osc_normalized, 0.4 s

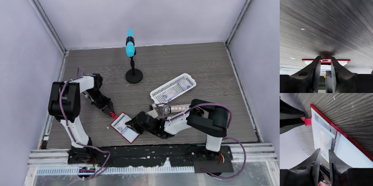R 155 101 31, 52 62 -59, -36 -47 -81, 14. L 231 206 14, -22 -25 -94, 75 -67 0, 19. Camera -196 -2 953, 51 4 -86, -1 -100 -5

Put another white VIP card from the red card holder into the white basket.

[-0.054, -0.065, -0.027, 0.031, -0.022, 0.004, 0.70, 0.000, 0.000, 0.000, 0.000, 0.000, 0.000, 1.00]
